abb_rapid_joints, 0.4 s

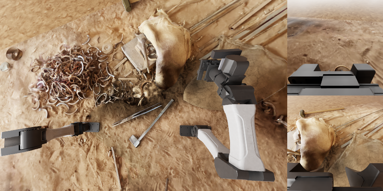R joints 1 71 71 -42 0 -1, 329 -382 209, 73 1 -69, 2 -100 1, 74. L joints 101 85 31 16 -14 -11, -102 723 17, -39 69 -61, 88 48 -1, 35. Camera 119 -126 794, 15 11 -98, 2 -99 -11
T_ROB_R: MoveAbsJ [0.7,71.4,70.6,-42.4,-0.2,-0.8], vmax, fine, tool0;
T_ROB_R: g_MoveTo 73.9;
T_ROB_L: MoveAbsJ [101.0,85.3,31.1,15.6,-14.4,-10.6], vmax, fine, tool0;
T_ROB_L: g_MoveTo 35.3;

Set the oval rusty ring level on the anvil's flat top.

T_ROB_L: MoveAbsJ [101.1,85.5,31.6,14.7,-14.1,-10.6], vmax, fine, tool0;
T_ROB_L: g_MoveTo 0.0;
